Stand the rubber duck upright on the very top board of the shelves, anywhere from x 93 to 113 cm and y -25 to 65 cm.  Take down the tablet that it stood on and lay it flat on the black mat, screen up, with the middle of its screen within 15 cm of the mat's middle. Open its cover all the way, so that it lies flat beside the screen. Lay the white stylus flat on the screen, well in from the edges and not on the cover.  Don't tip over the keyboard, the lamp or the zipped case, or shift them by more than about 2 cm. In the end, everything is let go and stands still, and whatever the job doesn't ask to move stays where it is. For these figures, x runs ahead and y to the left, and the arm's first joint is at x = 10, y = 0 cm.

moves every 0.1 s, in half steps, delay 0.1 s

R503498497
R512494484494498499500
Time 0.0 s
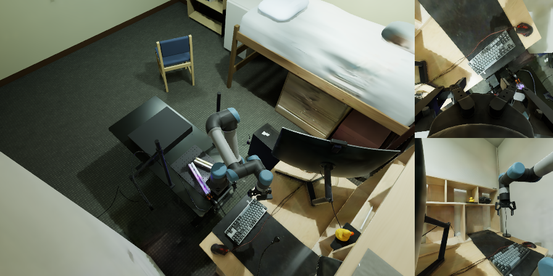C556 R584886391501600500401501489085

R524488466489494495500
R543480444479490491500
R560470423472484488500
R581458403462480486500
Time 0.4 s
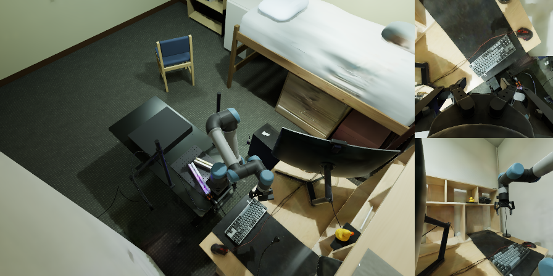C556 R585885388502600497401502488085

R598444388455476482500
R617432376447474478500
R633418371442470477500
R645404370438468474500
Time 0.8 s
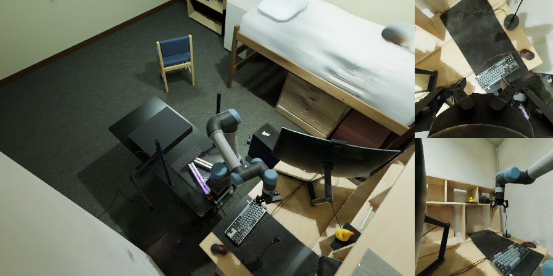C556 R597878374511597478403506477085

R656392375434468473500
R665382383431466470500
R668372396429466468500
R671366411429468468500
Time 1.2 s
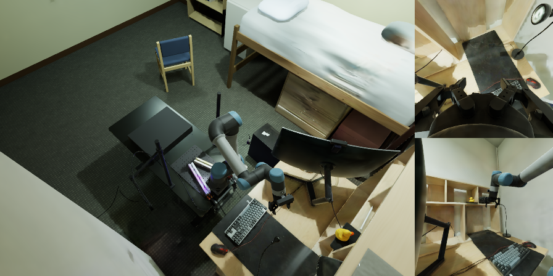C556 R615866359527586456408509462085

R667362428429468468500
R661362445431470469500
R651364464434472467500
R640370477437474468500
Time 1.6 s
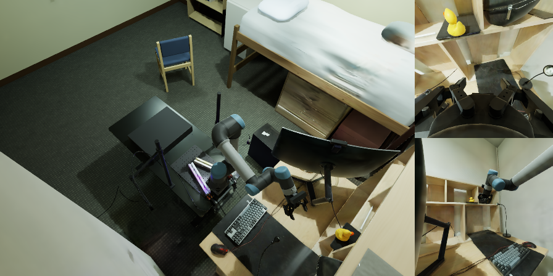C556 R636849349544565438415508448085

R626380493441478469500
R610392502447480472500
R594404510452482475500
R577420515460486479500
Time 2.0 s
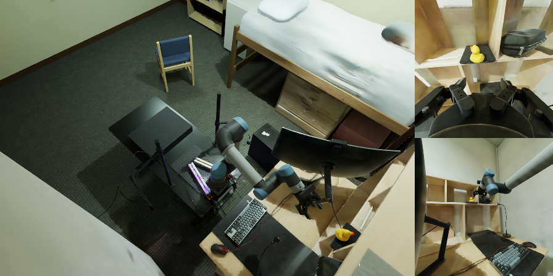C556 R651834347558541429422504438085

R560438515467488483500
R542456513476492487500
R527474508485496493500
R517486506493498496500
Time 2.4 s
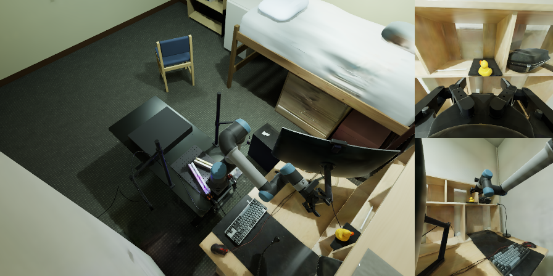C556 R659825348564525428425501434085

R510494502
R506500501
R504502501
hold
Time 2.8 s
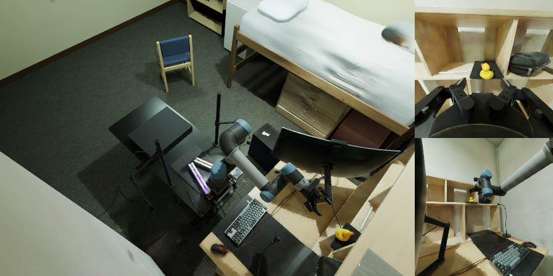C556 R661824349565523427425500433085

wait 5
R506498489497502497500
R526496465490506492500
R551494435481512486500
R570498413474518480500
R578506406471522475500
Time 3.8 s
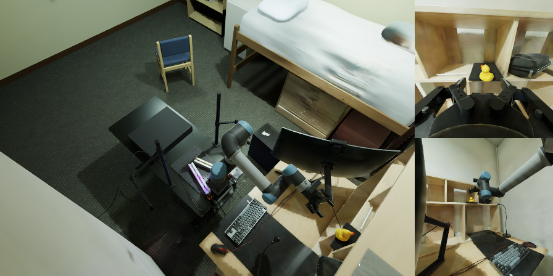C556 R664824345564518425424499435085

R567512420474520478500
R547512445481514484500
R528510467488510489500
R514506485495504495500
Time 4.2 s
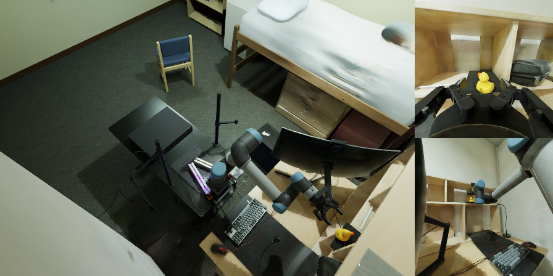C556 R672825335559505419419500441085

R506502493
R503500497
hold
hold
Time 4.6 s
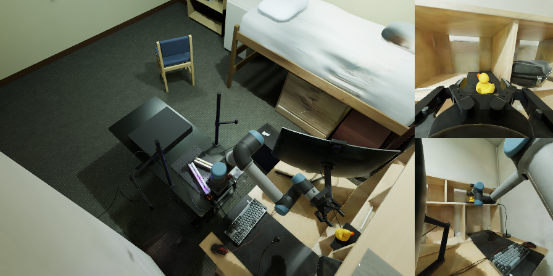C556 R673825334558502418418500442085

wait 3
R503504495500500500495
R508506490500500500495
R514510481500500500482
R521512472500500500482
R524512466500502500486
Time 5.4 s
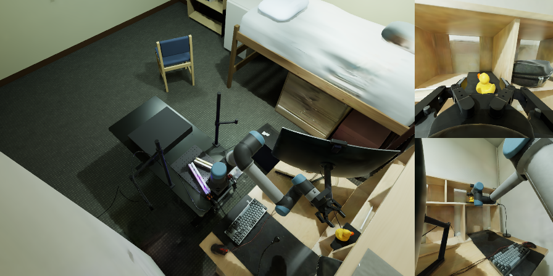C556 R674826333558502418418500442080

R521512470500502500487
R521510468500502500492
R522510466500500500495
R525512462500500500495
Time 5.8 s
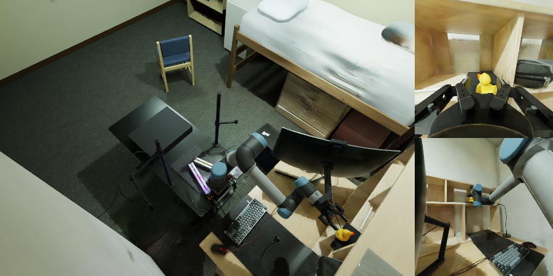C556 R677827330558502418418500442067

R520510465500500500495
R520510465
R519508467
R517508467
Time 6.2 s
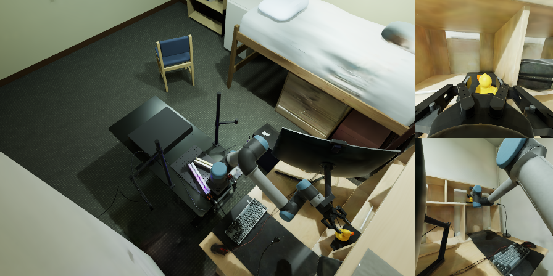C556 R680828325558502418418500442062

R514506472
R514506474
R511504476
R508504481500500500460
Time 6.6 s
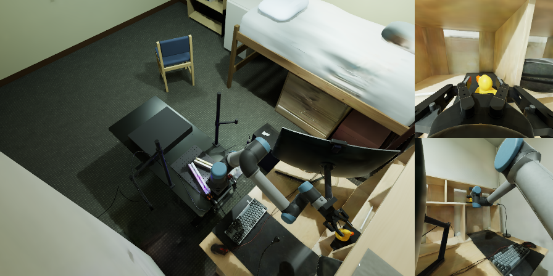C556 R682829322558502418418500442062

R505502487500500500460
R502502490500502500460
R499502494
R499502496500502500460
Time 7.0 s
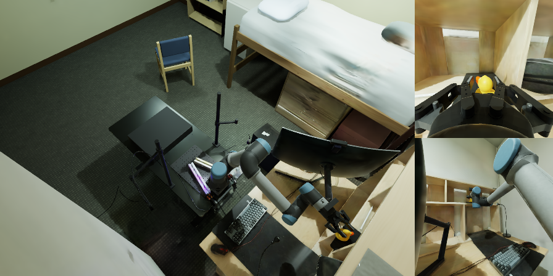C556 R683829321558502418418500442050

R498502498500500500462
R498502498500500500467
R500502500500500500468
R498502500500500500469
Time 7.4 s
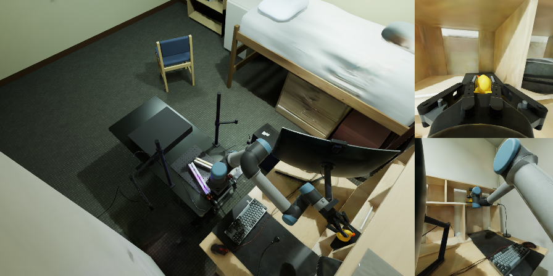C556 R683829320557502418418500443031

R500502500500500500469
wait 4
R497490505
R492480510
R491476512
R488468518
R485460521
R487460522
R490468518
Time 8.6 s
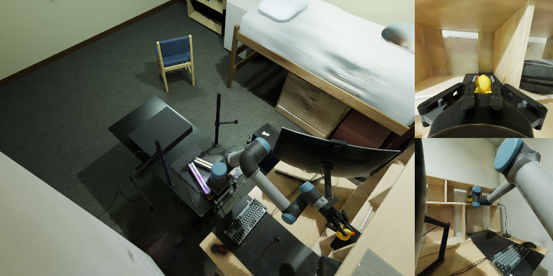C556 R682827322557503418418500443031

R493476515
R497482512
R498486510
R500488508
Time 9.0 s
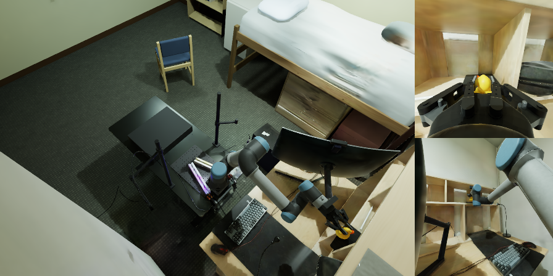C556 R681825323557503418418500443031

R500488508
R501490506
R501492506
R499494504
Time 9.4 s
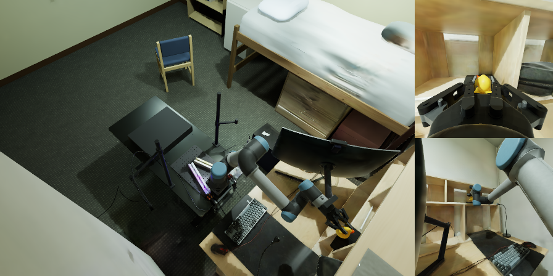C556 R681824323557502418418500443031

R500496502
hold
hold
hold
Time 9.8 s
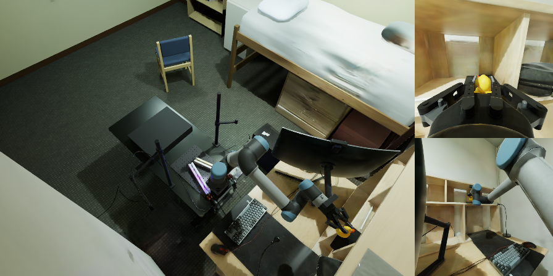C556 R681823324557502418418500443031

hold
R497484497
R489434494500496500490
R473364494500490500490
R451288501498486500490
R426226519498482500490
R434272520498484500490
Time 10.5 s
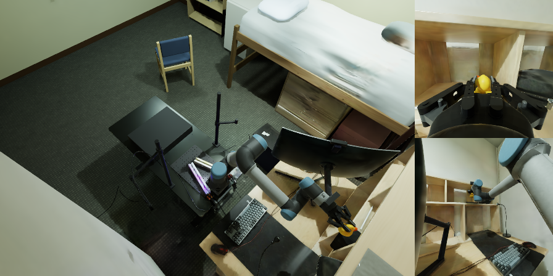C556 R678810323560502420420500440031

R416254539498484500490
R406258555498482500490
R424310549498486500490
R422322557498488500490
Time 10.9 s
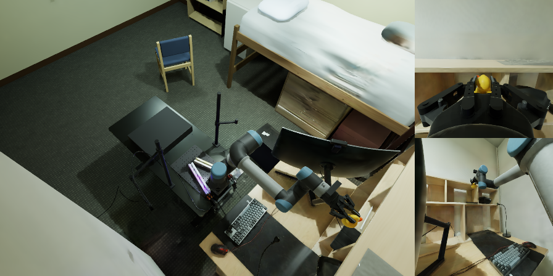C556 R669780327566501425425500434031

R436362549498490500490
R453404537500494500490
R468440524
R481468512
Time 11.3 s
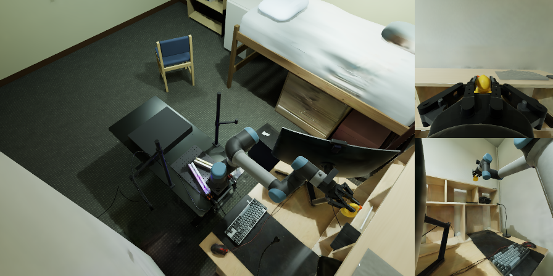C556 R662763333569501427427500431031

R491484504
R494492501
R497496497
R497498497
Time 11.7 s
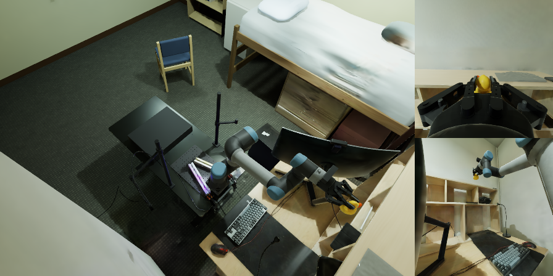C556 R660759335569501428428500431031

hold
hold
hold
R505498495
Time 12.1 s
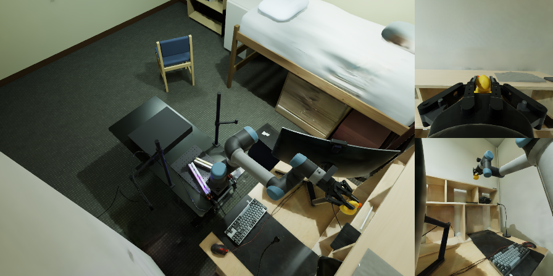C556 R660759334569501428428500431030

R521494480
R540488458
R566484433
R587484413
R604490398
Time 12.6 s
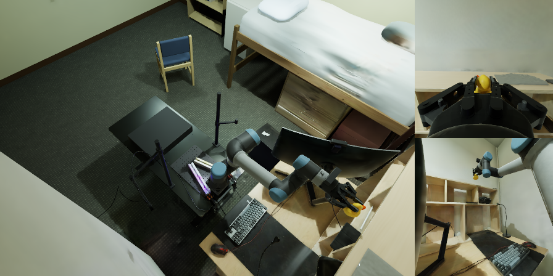C556 R663757330569501428428500431030

R614500392
R616512392
R612524400
R601532412
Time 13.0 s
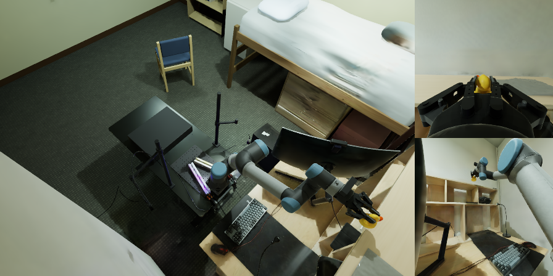C556 R674755319569501428428500431030

R585536429
R566534449
R546528469
R531522482
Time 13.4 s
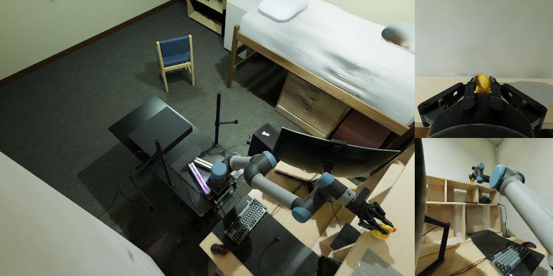C556 R685758308569501428428500431030

R521516490
R513514495
R511512498
R510510500
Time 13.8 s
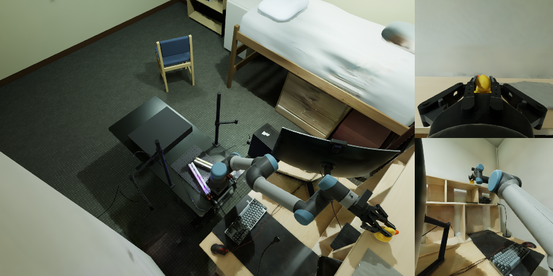C556 R687759307569501428428500431030

R508510500
R506508499
R504504499
hold
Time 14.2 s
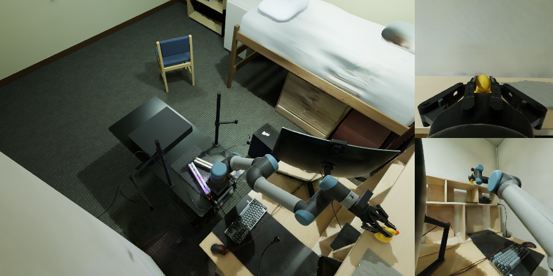C556 R688760307569501428428500431030

hold
hold
hold
hold
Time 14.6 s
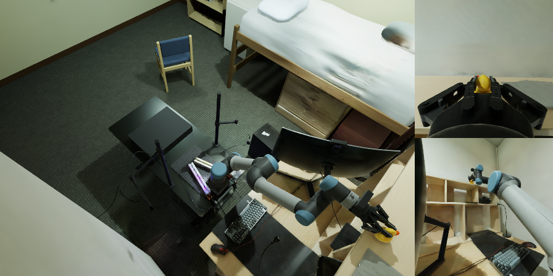C556 R689760306569501428428500431030

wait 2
R498502500
R498506500
R498508500
R498508502
R497506503
R495504503
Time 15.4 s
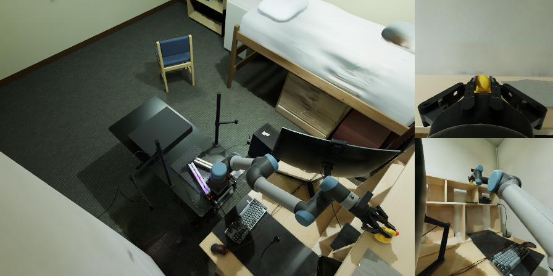C556 R689761306569502428428500431030

R495502503
R495502503
R495500503
R495500503
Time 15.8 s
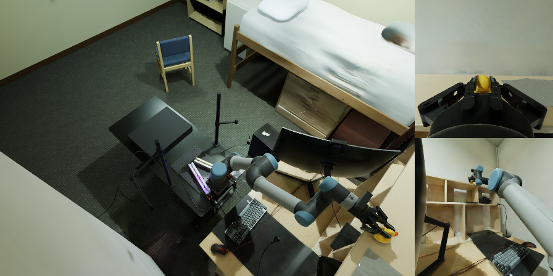C556 R689763306569502428428500431030

R495500503
R495502503
R495502503
R495502503
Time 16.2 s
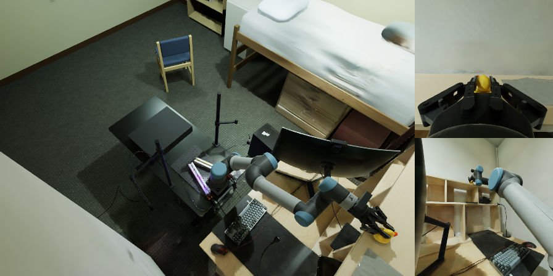C556 R689764306569502428428500431030

R495502503
R495500503
R497498503
R498498502
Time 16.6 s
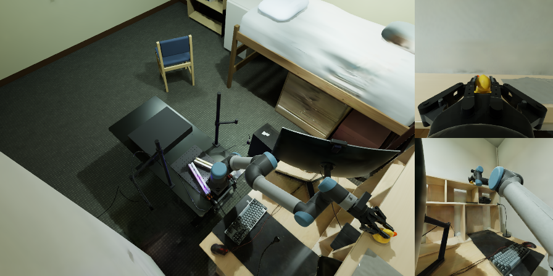C556 R689764306569501428428500431030

R498498502498500500536
R498498502498500500536
R498498502500500500536
R498498502500500500536
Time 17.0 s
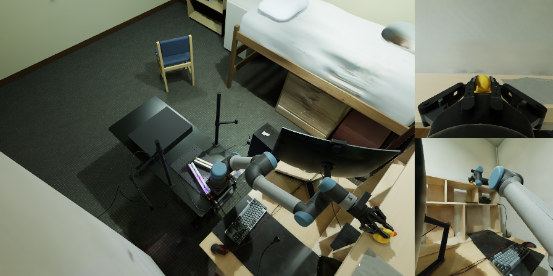C556 R689764307569501428428500431033

R498498500500500500530
R498498500500500500517
hold
hold
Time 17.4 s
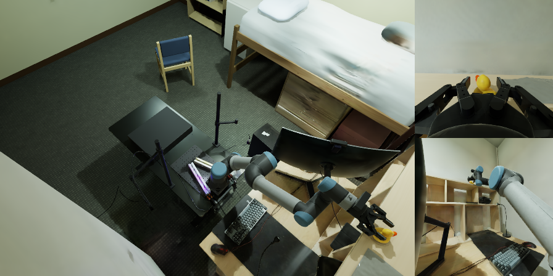C556 R688764307569501428428500431066

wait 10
R495498505
R482492518
R460484540
R437480564
R414480586
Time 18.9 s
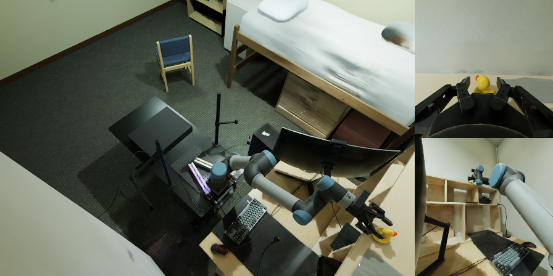C556 R686763309569501428428500431066

R400484603
R394494612
R399502605
R420508587
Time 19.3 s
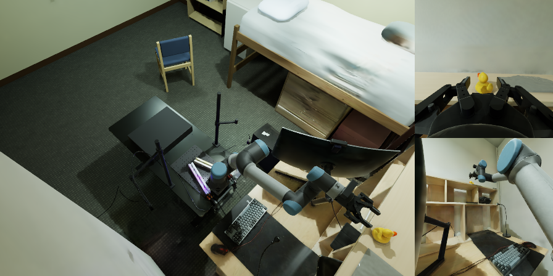C556 R675760320569501428428500431066

R444510559
R468508536
R484506519
R492504508
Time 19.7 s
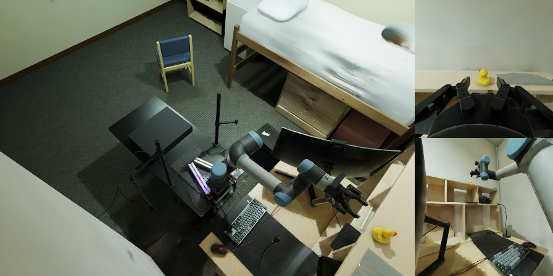C556 R667761328569501428428500431066

R497504503
hold
hold
hold
